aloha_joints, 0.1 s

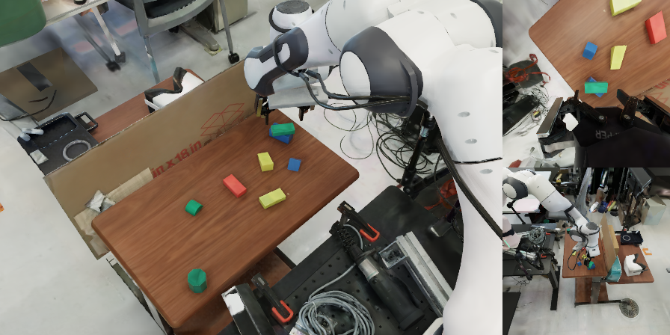R joints -11 46 -6 -95 6 142 10, 651 -194 71, 0 0 -100, 50 86 0, 88. Camera 52 404 972, 47 -38 -79, -63 -77 0
[-0.193, 0.811, -0.111, -1.653, 0.109, 2.470, 0.176, 1.00]

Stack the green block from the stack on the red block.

[-0.189, 0.810, -0.114, -1.657, 0.109, 2.473, 0.176, 1.00]
